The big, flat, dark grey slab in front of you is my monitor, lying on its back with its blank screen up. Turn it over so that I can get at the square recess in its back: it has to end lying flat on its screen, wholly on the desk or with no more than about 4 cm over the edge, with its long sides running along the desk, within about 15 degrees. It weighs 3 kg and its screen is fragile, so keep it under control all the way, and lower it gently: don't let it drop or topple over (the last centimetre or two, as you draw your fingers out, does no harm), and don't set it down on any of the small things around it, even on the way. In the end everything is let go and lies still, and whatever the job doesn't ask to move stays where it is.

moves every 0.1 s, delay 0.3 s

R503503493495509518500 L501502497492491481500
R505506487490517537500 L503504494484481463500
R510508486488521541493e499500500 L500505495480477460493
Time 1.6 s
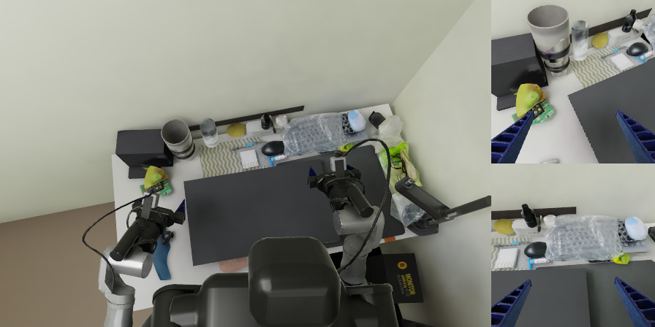C570 R568774349485557581598501517104e579770243 L436774320521557579597499476104e419749203

R511511486486521540494e506500498 L501507495479478461493
R511514486484521539493 L500509496478477462492
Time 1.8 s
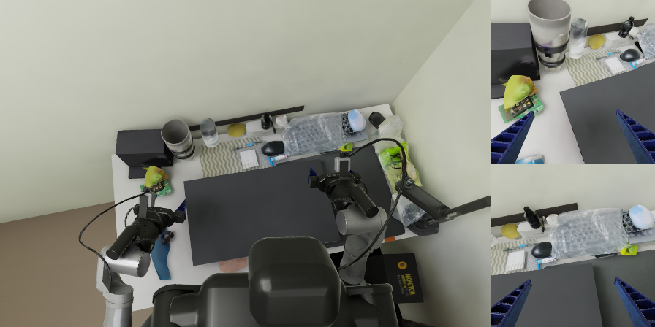C570 R568775346479559578596529504104e577770243 L437775318527560576595469492104e419750204

R510514487482522539500 L501510495476476462500
R508514488481522538495e506499501 L502511495474476464494
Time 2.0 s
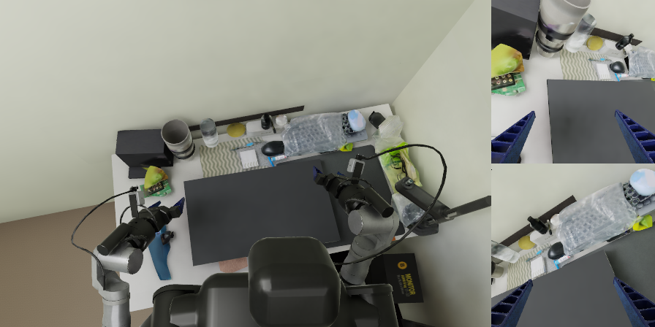C570 R570777343472561575582556485098e576770244 L438776317533562571580442514098e419751207

R508515488480522537500e510499498 L501513495473476465500
R509517488478522536495 L502513494472476466494
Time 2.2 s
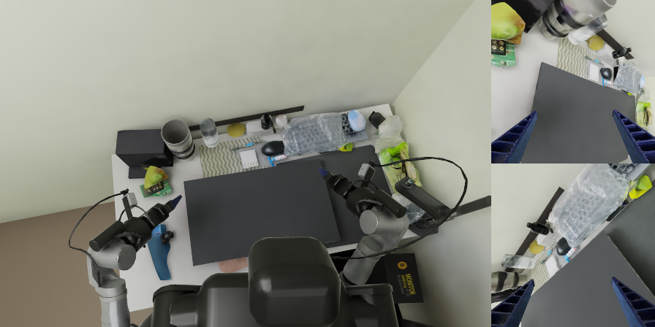C570 R571780340466562571558573464094e576770244 L438779315539563567555426538094e420752209

R508516489476522535500 L502514494470476467500
R505515491475522535495e509499503 L503515494469476469494
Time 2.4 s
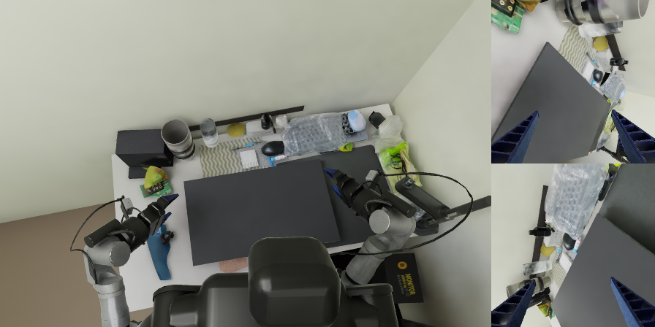C570 R573783337460563567529578444092e577770245 L439781314545564562525424561090e420753211

R505516492474522534500e514499499 L503516494467476471500
R507519491472521531495 L503517493466476472494
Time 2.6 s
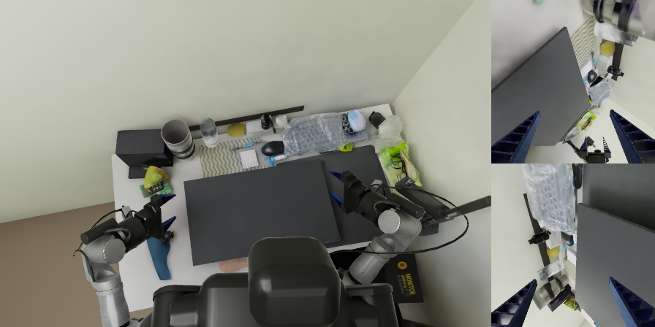C570 R574786335454564562499569428089e578769246 L439784313551565557493438578087e420754213

R505517493471521531500 L503518493465476473500
R504516495470522530495 L504519493463476475494
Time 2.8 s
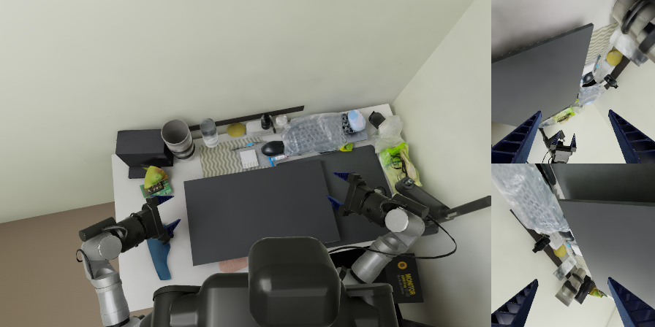C570 R575789333448564557470549418086e580769246 L440788311556566551465463586084e419754215

R505516495469522528500e516497501 L504518494463477477500
R505517496468521526495e520496499 L504518494462477479494
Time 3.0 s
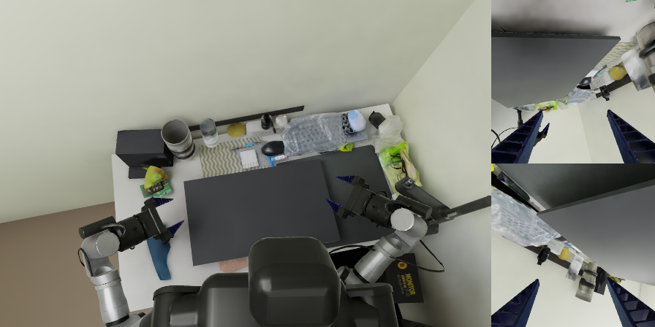C570 R576793331442564551449520417083e581769248 L441791309561565545444496583080e419755217

R505521494466520525500 L503520493461477480495
R502519496465520525495 L503520493460477481494
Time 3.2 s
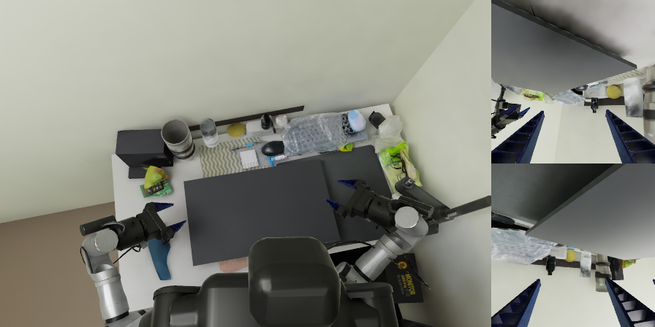C570 R577796331437562546434488426080e583768249 L442795308566565538432529568077e418755219

R504517498464520523500 L503521493458477483500
R503513499473515517500e518494503 L503515496469483489500
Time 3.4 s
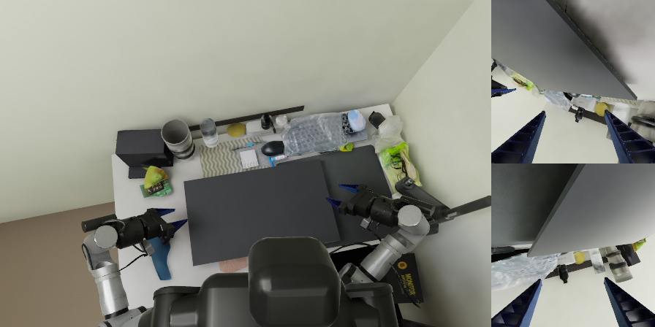C570 R578801329432562539429458444077e586767251 L442799307570564532429557542073e417754222

R502508500482510511500e519496496 L502510497480489493500
R501508496490504504500 L501505498490495496500
